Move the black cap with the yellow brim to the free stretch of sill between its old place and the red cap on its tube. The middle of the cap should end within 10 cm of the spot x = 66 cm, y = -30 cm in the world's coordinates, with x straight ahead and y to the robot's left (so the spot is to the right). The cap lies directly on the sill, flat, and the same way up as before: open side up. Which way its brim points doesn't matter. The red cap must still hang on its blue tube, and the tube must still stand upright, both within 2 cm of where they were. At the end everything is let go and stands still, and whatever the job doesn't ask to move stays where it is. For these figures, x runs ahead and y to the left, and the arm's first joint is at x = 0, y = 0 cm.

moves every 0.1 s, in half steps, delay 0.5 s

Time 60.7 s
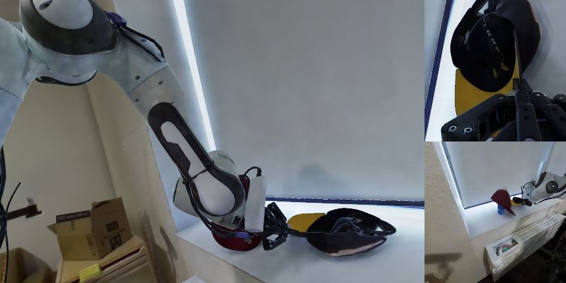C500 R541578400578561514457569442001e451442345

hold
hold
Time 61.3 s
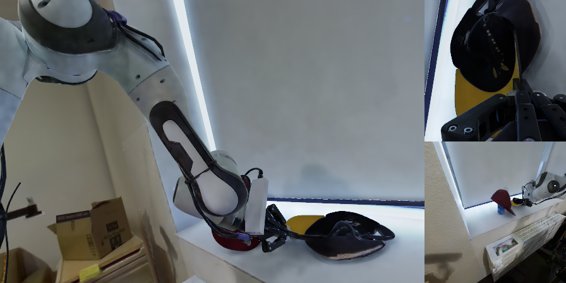C500 R540579400576563516455569444001e452442345

R500498498498500498540
R500498498498500498540
R498498498498500498533
R498498498498500498524
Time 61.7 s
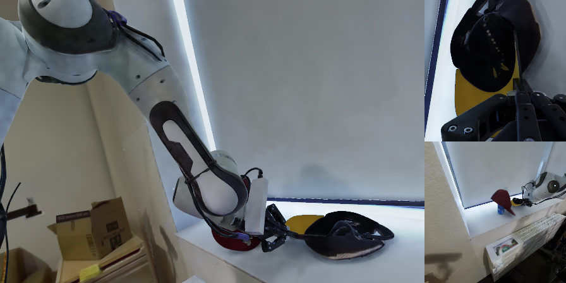C500 R540579400576563516455569444001e452442345

R496498498498500498514
R485486494498500498505
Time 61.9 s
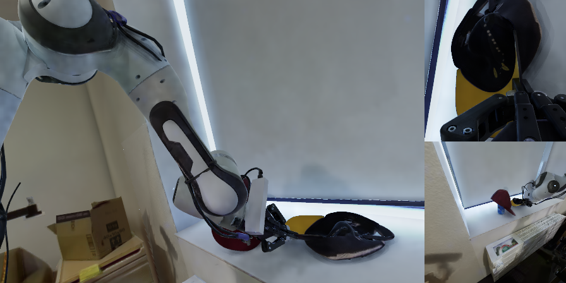C500 R540579400576563516455569444008e452442345

R473476493
R451450489
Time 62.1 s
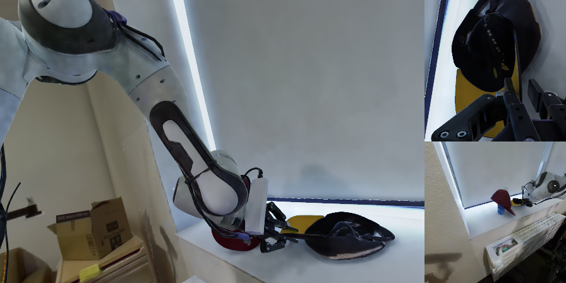C500 R540579400576563516455569444022e452442345

R432422482
R424396478
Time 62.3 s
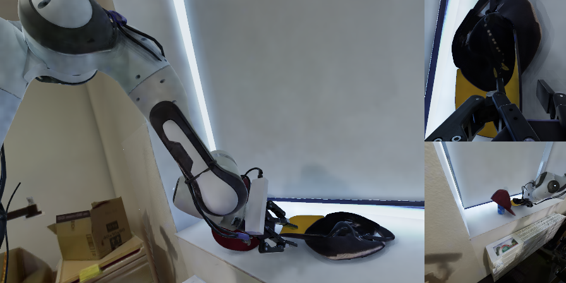C500 R540579400576563516455569444044e452442345

R420380473
R430386474
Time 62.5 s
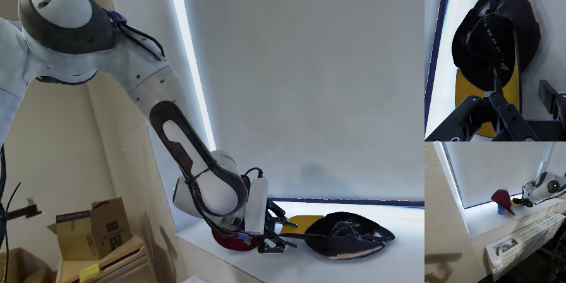C500 R540579400576563516455569444046e452442345

R443400474
R456428477
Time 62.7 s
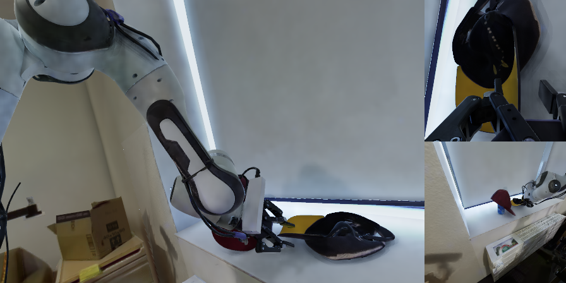C500 R538578400576563517456569443046e450440344

R468452480
R476474483
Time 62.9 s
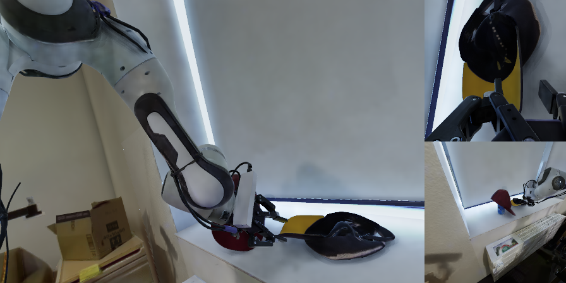C500 R533572400577562517456570443046e445436342

R481488486
R485496488
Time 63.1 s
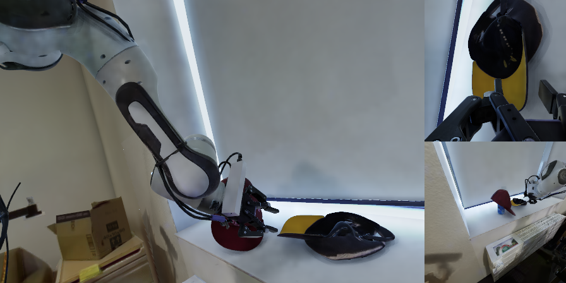C500 R530564399577561517457570444046e438431340

R487498491
R489496493
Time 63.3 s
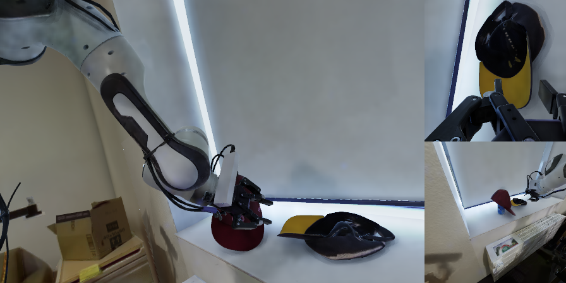C500 R527558398578561517457571444046e433428337

R489496493
R491494493
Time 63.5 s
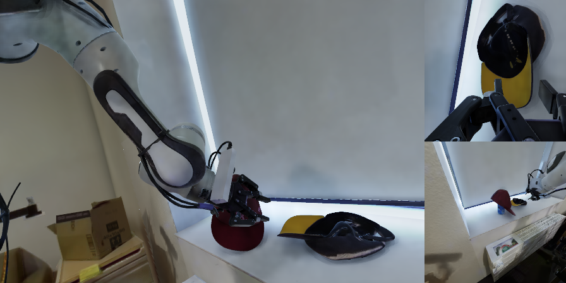C500 R526556398578560517457571444046e431427336

R492494495
R496496496
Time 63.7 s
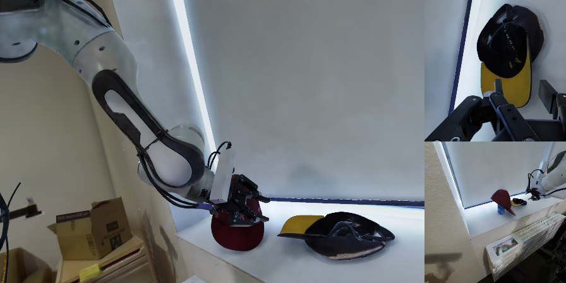C500 R526556397578561517457571443046e431427336

hold
hold
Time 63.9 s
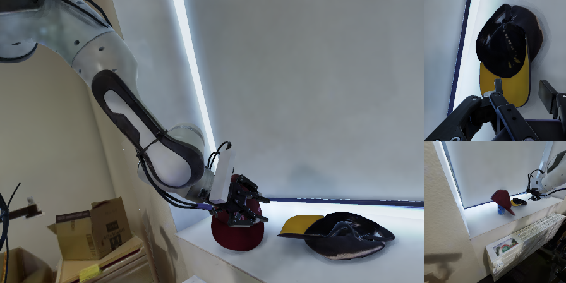C500 R526556397577561516457570443046e431427336

hold
hold
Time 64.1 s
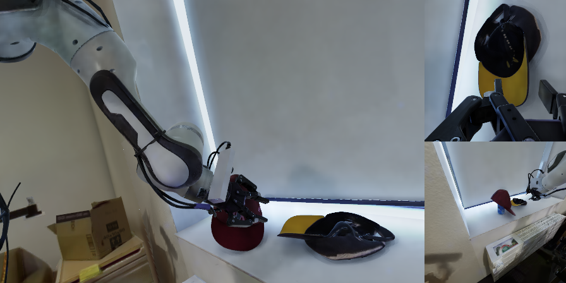C500 R525556397577562516456570443046e430427336

hold
hold
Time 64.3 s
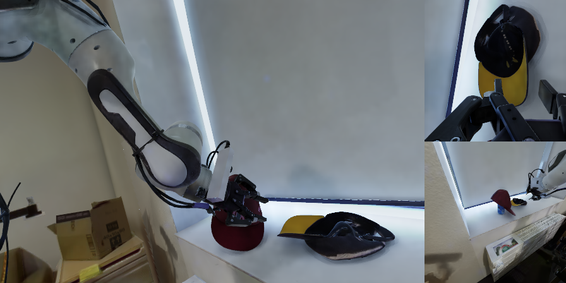C500 R525555397577562516456569443046e429426335

hold
hold
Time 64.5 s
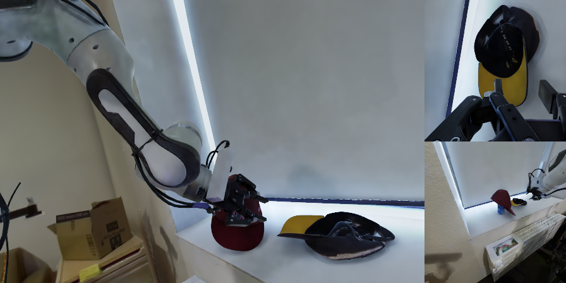C500 R525555396577562516456569443046e429426335

hold
hold
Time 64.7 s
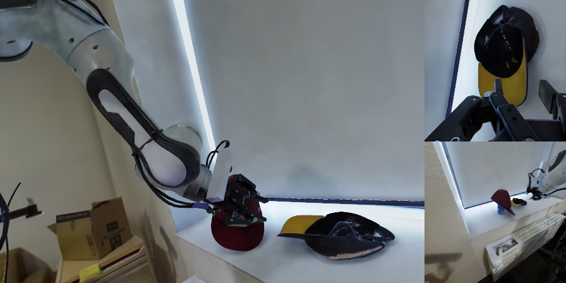C500 R525555396577562516456569443046e429426335

hold
hold
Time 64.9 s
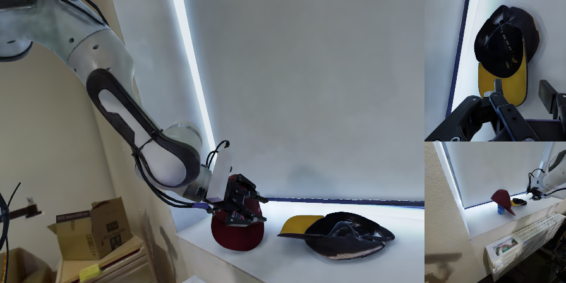C500 R525555396577562516456569443046e429426335

hold
hold
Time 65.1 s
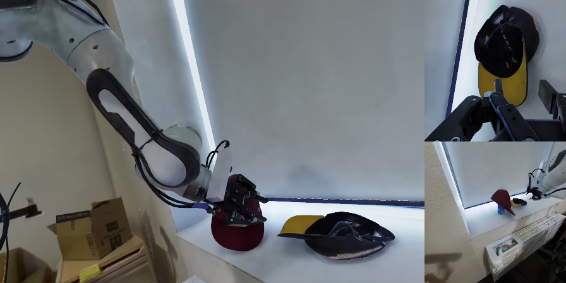C500 R525555396577562516456569443046e429426335

hold
hold
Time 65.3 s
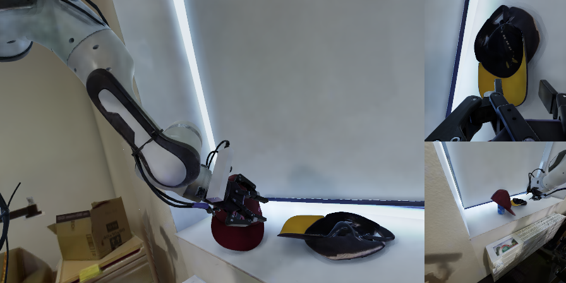C500 R525555396577562516456569443046e429426335

done
